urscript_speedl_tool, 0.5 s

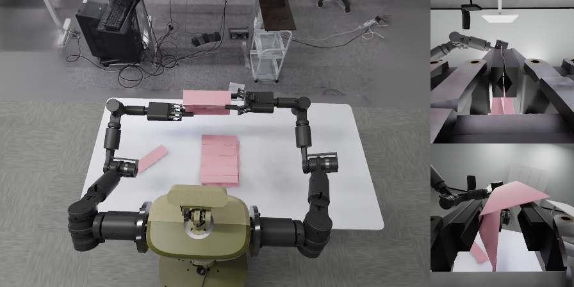R 73 914 687, -100 0 1, 1 -22 98, 39. L -98 1024 699, 100 4 -1, 1 0 100, 1. Camera 1379, 2 89 46, 100 -2 0

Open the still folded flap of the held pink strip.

speedl(in_tool([0.021, 0.017, 0.000, 0.00, 0.00, 0.30]), a=5) # right
rq_move(238) # right
speedl(in_tool([-0.001, 0.000, 0.000, 0.00, 0.00, 0.00]), a=5) # left
rq_move(255) # left
